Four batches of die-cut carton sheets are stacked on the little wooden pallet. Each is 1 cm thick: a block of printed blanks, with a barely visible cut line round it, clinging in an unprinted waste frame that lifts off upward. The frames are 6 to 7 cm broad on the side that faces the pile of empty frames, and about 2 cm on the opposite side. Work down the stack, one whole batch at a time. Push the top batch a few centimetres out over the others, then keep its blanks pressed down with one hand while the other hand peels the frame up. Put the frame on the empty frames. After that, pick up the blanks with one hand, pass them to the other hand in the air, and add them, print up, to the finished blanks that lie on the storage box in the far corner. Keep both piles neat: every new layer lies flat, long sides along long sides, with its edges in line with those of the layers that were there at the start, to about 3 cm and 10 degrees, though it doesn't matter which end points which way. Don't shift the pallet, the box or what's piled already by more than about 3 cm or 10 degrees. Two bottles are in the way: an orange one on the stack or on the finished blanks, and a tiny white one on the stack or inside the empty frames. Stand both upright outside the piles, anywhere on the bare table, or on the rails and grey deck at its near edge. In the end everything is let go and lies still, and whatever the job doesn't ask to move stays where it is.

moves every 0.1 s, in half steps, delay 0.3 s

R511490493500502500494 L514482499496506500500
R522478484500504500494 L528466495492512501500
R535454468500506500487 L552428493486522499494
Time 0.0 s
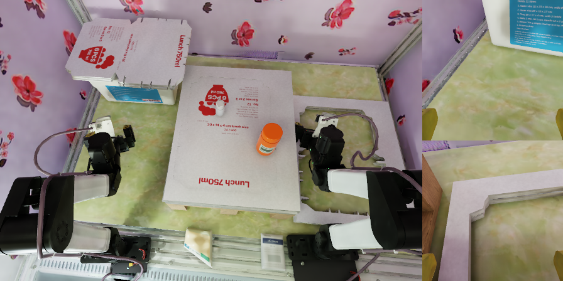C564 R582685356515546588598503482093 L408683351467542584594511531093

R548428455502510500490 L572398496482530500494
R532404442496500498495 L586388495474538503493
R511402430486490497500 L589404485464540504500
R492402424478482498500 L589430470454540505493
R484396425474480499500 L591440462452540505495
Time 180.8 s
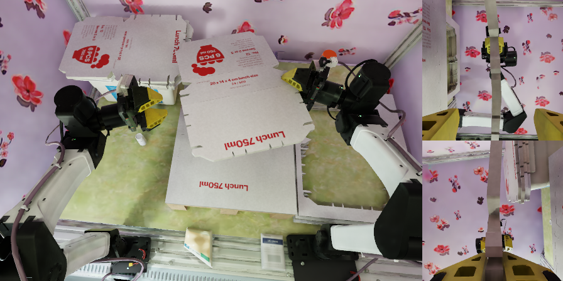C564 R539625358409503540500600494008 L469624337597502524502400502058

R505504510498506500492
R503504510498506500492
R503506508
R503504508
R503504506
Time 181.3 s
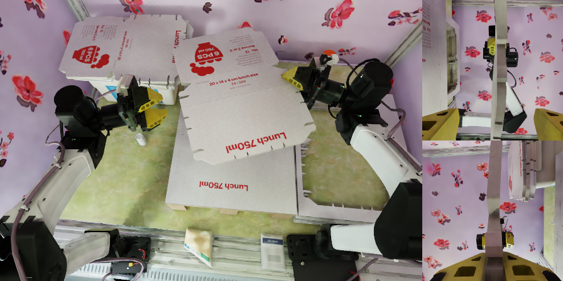C564 R539623358408501539500600498008 L469624337597502524502400502058

R503504506
R502504504
R500504502
R500504500
R500504498
R500504498
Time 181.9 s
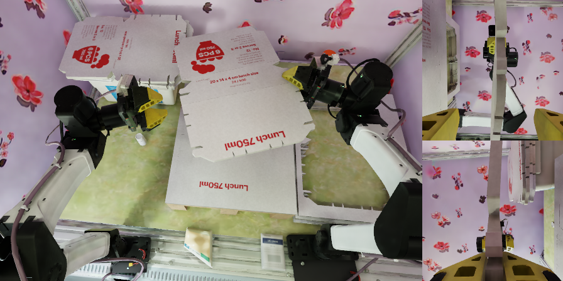C564 R539623359409501541500600498008 L469624337597502524502400502058

R500504498
R500504498
R500504498
R500504498
R500504498
R500504498 L519498508
R500504498 L540494516
R500504498 L555492524500502500500
L562490534
L559490542
L559492544500496500500
L548492539
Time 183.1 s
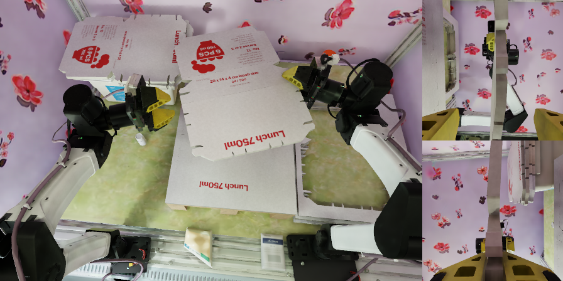C564 R539623359409501541500600497008 L475623337598502521502400502058

L540492538
L523494530500496500460
L513496525502496500460
L506496519502496500461
L504496516502496500481
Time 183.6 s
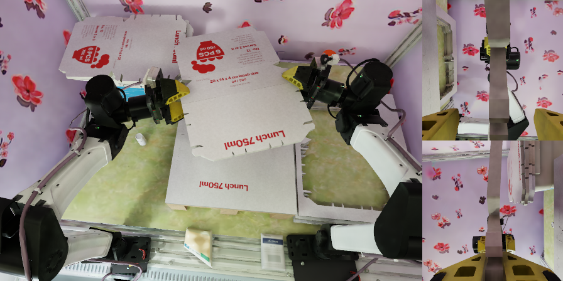C564 R539623359409501541500600497008 L485623341598502520502400503049

L504496516502498500492
L504496516502498500492
L504496516502498500492
R498502498500500500540 L503496512
R498502498500498500540 L501496508
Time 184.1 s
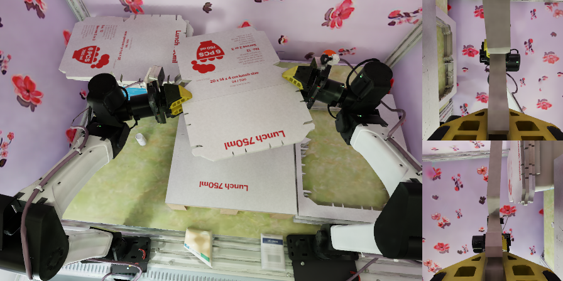C564 R540623359409501541500600497008 L485623342598503521502400503008

R496502498502498498540 L501494506
R495504494504496498513 L498474500514496497492
R495504494504496498507 L498472500516498496492
R495504494 L496470498518498496492
R496504496 L496470498516498496492
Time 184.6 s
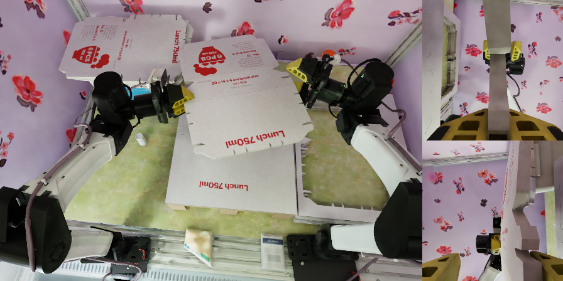C564 R540623360410501543499600495056 L486626344598505521503401510009

R496504496 L498470498516500496492
R524506503502506498500 L496462496517500494492
R554510514500516498500 L493454493517502492492
R578518518498524500500 L479440494517500486492
R592528518496532500500 L467426493518498482492
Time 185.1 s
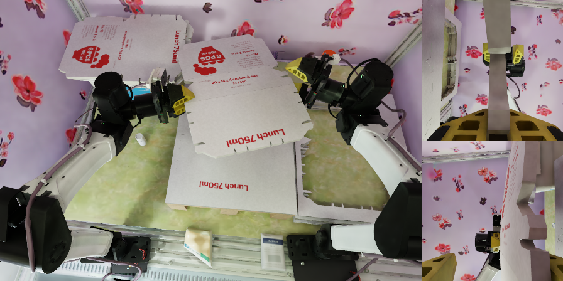C564 R540623359409501541499600497060 L486626345597505522503401510008

R585550503494530501500 L452426501520488484492
R575564490494528499500 L440434506521476490492
R559554486496524498500 L450446501517478494492
R554554482498524498493 L446448506518472496492
R554556480500524498493 L443450512516468496492
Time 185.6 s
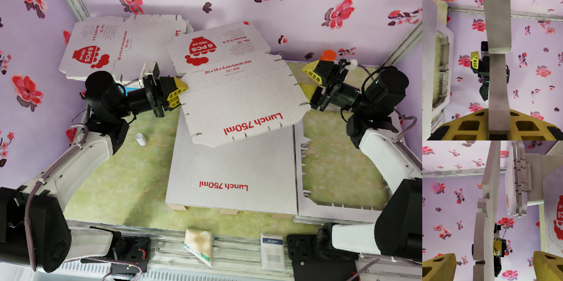C564 R552627361414501552500600497060 L481622349595500530498400508008

R552556480500524498500 L445458510514470497492
R556560482500526498500 L439462516512464499492
R558560480500526496500 L436464519512462499492
R554554482500524496500 L441464514512466501492
R554558480500526496492 L437460517514464501492
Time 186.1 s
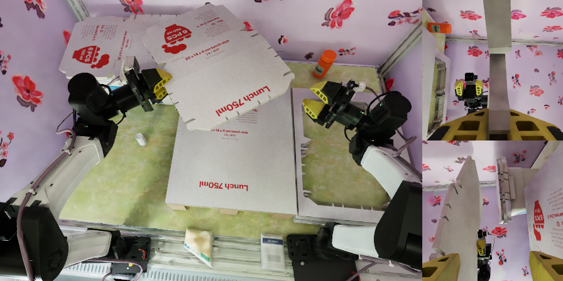C564 R561639356420503560500600495053 L471618354588498548495400504008

R556562478500526496492 L435454517518462502492
R552562480498524498500 L443448512520466502492
R554566482498526498500 L435440515523462504492
R554576482498526498500 L427434518524458503492
R545568487494522501500 L445430508527468505492
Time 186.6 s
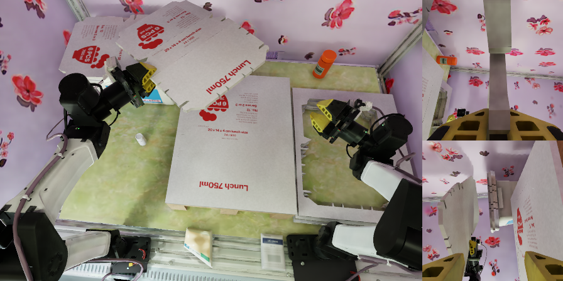C564 R570650351428505569501600495046 L460619362573501568494400508008

R537562492494518501500 L437420511529464505492
R528550495498514498500 L431408515533460507492
R524558495496512500500 L424398522535456506492
R522566496494510503500 L415386529537450506492
R518564498494510503500 L413380533539448508492
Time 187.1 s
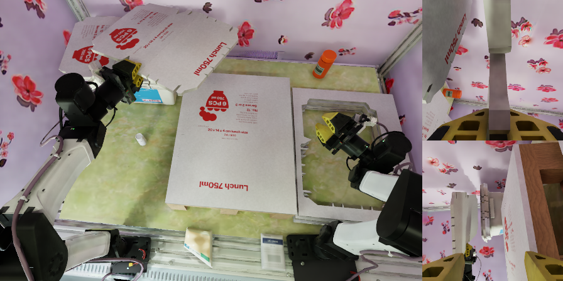C564 R577659347434505575503600496046 L448623369553507585495401512008

R514562497496508502500 L416374539541446508492
R512542495496508500500 L434400545543458508492
R512528495496508500500 L451432549541472508492
R512516495496508500500 L474438537541486506492
R512516495494508503500 L491450525535498506492
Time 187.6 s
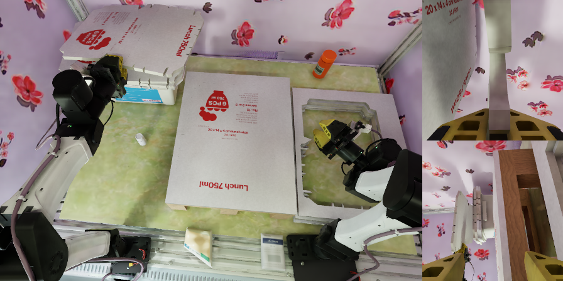C564 R578668347436506576502600495046 L433624375523511597496401512008

R512518495492508505500 L501444512537504506492
R512520495492508505500 L505440506536506502492
R510518497492508505500 L506454503530508503492
R508516499492506505500 L506464501524508503492
R506510501494504503500 L506472499521508504492
